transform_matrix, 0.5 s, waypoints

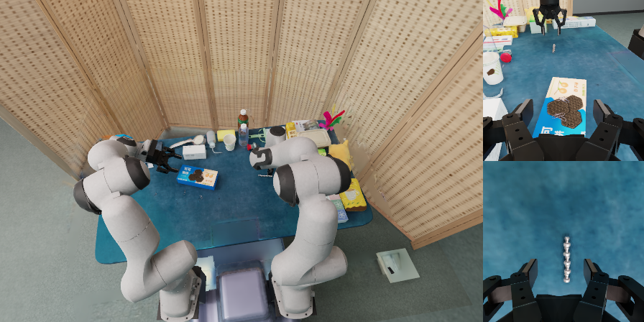R 546 -190 78, 2 1 -100, -99 11 -1, 55. L 539 290 157, -10 -89 -45, -99 11 0, 70. Camera -152 -15 1259, 54 -2 -84, -3 -100 0
right matrix: -0.107 -0.994 0.016 0.546 -0.994 0.108 0.012 -0.190 -0.013 -0.014 -1.000 0.078; gripper: 0.055
left matrix: -0.051 -0.994 -0.100 0.539 -0.449 0.112 -0.887 0.290 0.892 -0.001 -0.451 0.157; gripper: 0.070

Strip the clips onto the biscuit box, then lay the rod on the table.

right matrix: -0.114 -0.993 -0.002 0.535 -0.993 0.114 0.002 -0.192 -0.002 0.002 -1.000 0.111; gripper: 0.060
left matrix: -0.050 -0.994 -0.100 0.538 -0.448 0.112 -0.887 0.290 0.893 0.001 -0.451 0.157
